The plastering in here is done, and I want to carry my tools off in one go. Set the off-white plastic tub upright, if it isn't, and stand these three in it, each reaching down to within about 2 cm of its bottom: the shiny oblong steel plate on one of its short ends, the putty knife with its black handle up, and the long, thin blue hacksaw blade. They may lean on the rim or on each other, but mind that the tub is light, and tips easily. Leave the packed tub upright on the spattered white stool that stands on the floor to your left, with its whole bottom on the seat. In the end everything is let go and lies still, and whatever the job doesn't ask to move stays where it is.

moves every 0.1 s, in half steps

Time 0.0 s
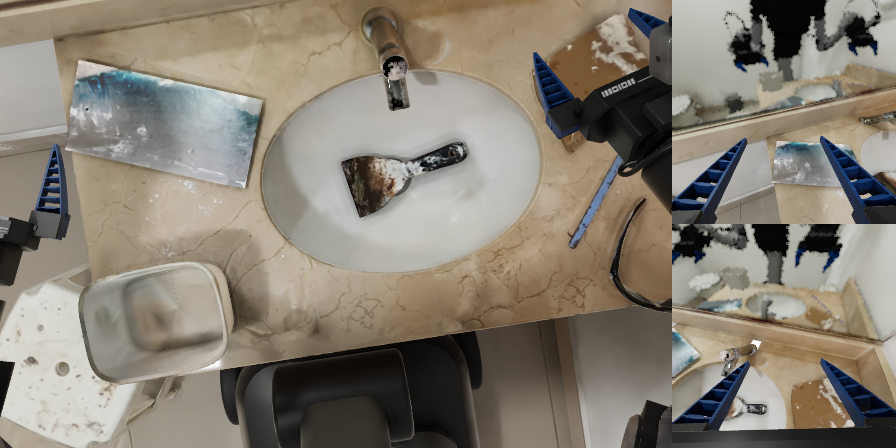C592 R558652295466556576591499542101e585643185 L407656268512527595599501487101e431649149

L496506506493512509460
L489514512483522519460
L485524522476534534460e386464536
L484536531469542545460e376450557
L485548535470542553460
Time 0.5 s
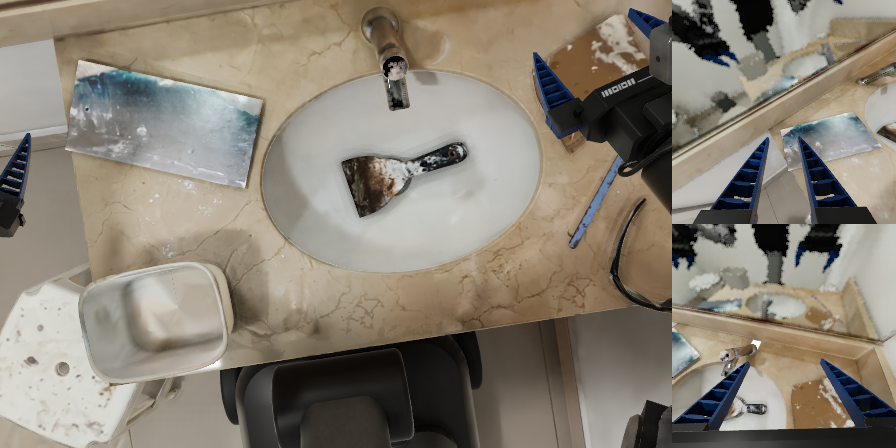C592 R558652295466556576591499542101e585643185 L404662273524550583589522460031e411642157

L487552541475540556461
L491560539478540557477
L491562541480538558495
L493566539480538558500
L494564536480538558500
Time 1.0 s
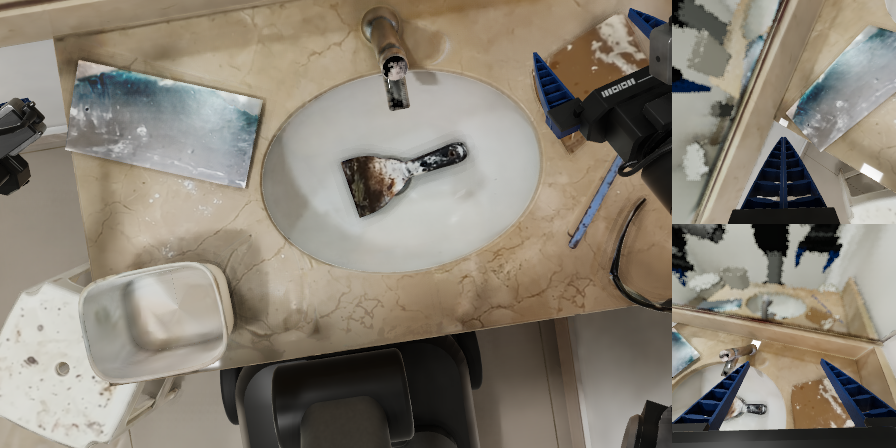C592 R558652295466556576591499542101e585643185 L400678283516575564549550429000e401633175

L493562534480538558500
L496560531478540559500
L497554527473540556500
L496548525471538555500
L498542520473530550500
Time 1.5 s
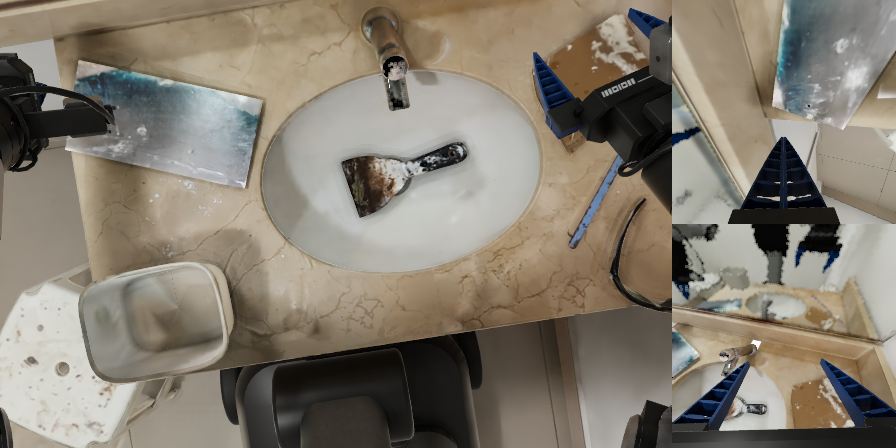C592 R558652295466556576591499542101e585643185 L397693290491589544495543410000e404627194

L504542511471526544500
L504542505483514525500
L503540503496504506500
L499528498
L501512497
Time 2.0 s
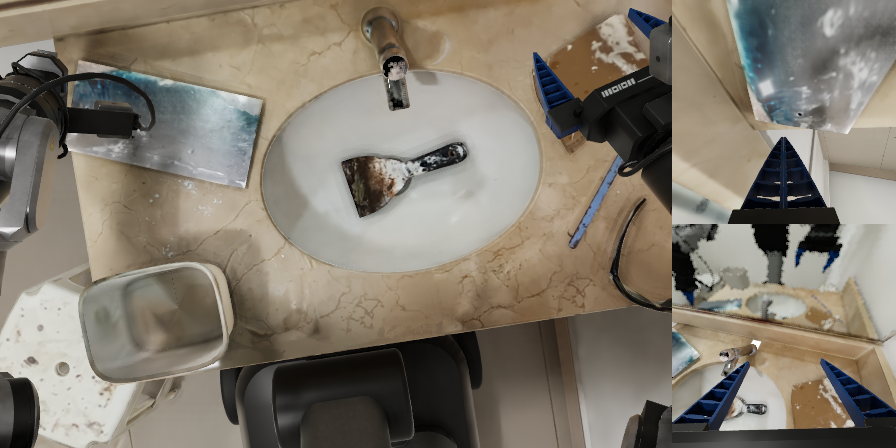C592 R558652295466556576591499542101e585643185 L398701291481591536482533407000e410627201

hold
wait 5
L503504501
L503510503
L503508503
L501506504
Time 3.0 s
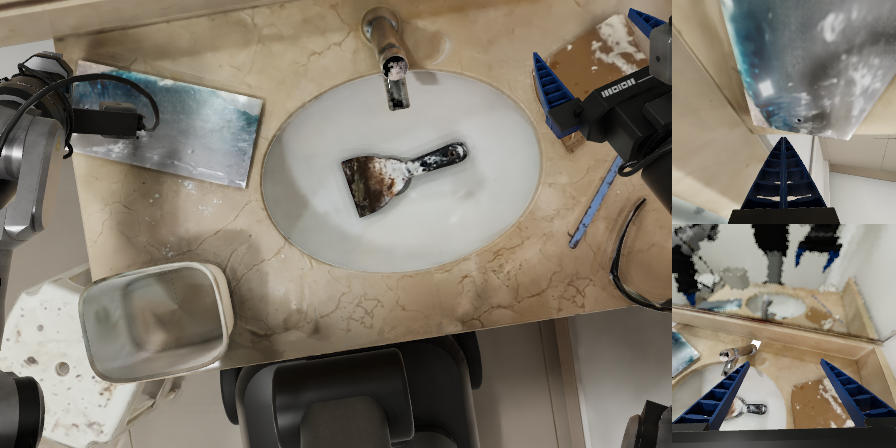C592 R558652295466556576591499542101e585643185 L398703291481592536482533407000e411627202

L502508506501502502500
L501508504
L503508503
L501508502
L501506502
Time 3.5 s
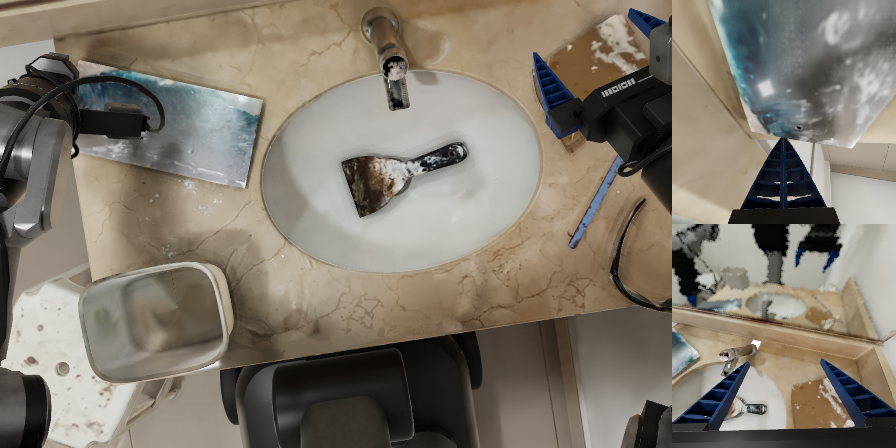C592 R558652295466556576591499542101e585643185 L399706291481591536481532407000e412628202

L499506503
L499506503
L501506502
L501506504
L501506504
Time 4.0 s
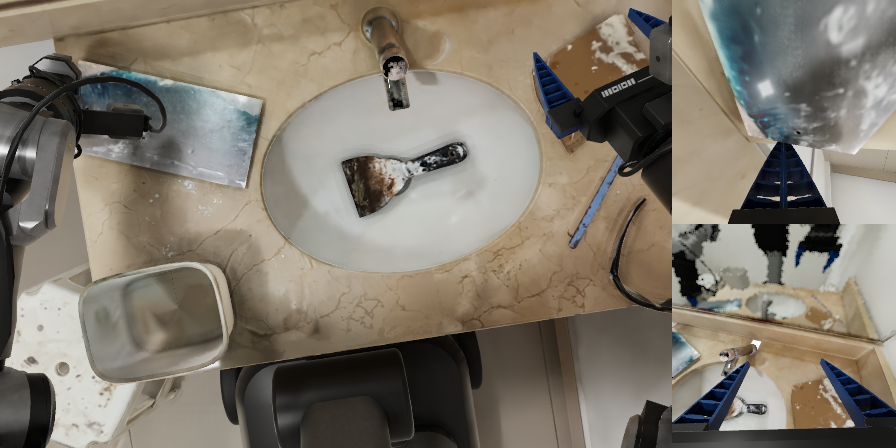C592 R558652295466556576591499542101e585643185 L399707292481591536481533408000e413628203

L500500500
L500500500
hold
hold
L514498497
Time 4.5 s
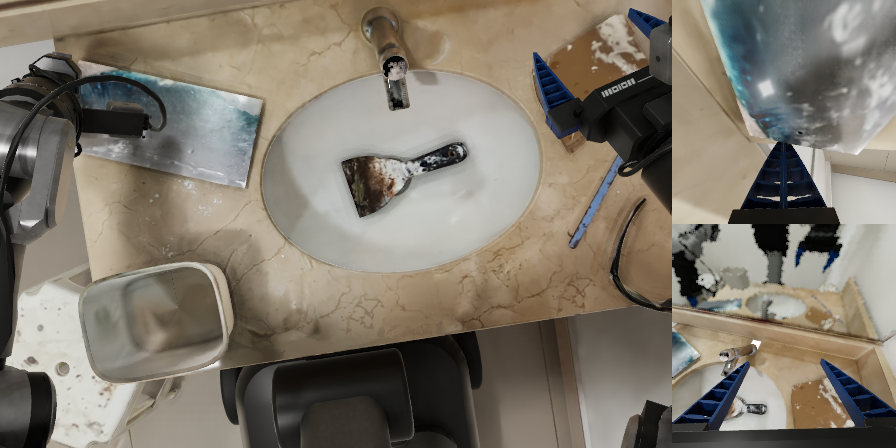C592 R558652295466556576591499542101e585643185 L399707292481591537481533408000e413628203

L525496493
L545498488
L558500484
L567502485
L559502486
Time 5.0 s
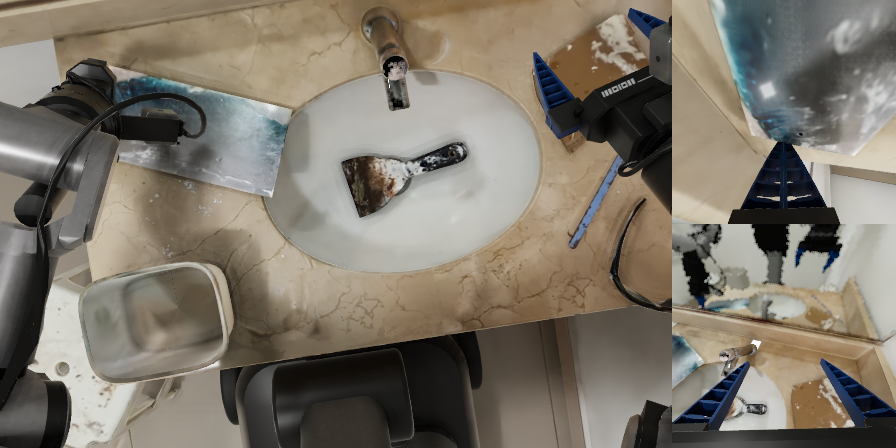C592 R558652295466556576591499542101e585643185 L412707290481591537481533408000e415631201

L536502489
L526500491
L524500491
L515492495
L497486497
